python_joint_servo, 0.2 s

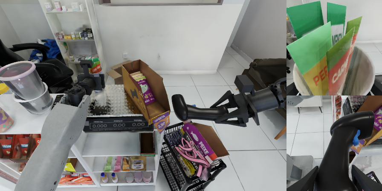R joints -45 -78 45 123 -56 -26 53, 446 -168 249, 6 84 -55, 100 -6 1, 48. L joints 19 28 -9 -103 36 37 -15, 743 296 187, 98 -4 -21, -4 -100 0, 69. Torso joints -301. Base. Camera 156 60 588, 74 0 -67, 1 -100 0
right.servo_j([-0.784, -1.362, 0.790, 2.141, -0.977, -0.457, 0.921])
right.gripper.move(0.048)
left.servo_j([0.326, 0.491, -0.159, -1.800, 0.626, 0.652, -0.257])
left.gripper.move(0.069)
torso.move(-0.301)
base.move(0.000, 0.000, 0.000)

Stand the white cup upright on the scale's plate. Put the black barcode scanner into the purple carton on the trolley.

right.servo_j([-0.792, -1.381, 0.792, 2.109, -0.938, -0.441, 0.975])
right.gripper.move(0.005)
left.servo_j([0.326, 0.497, -0.166, -1.799, 0.642, 0.647, -0.276])
left.gripper.move(0.058)
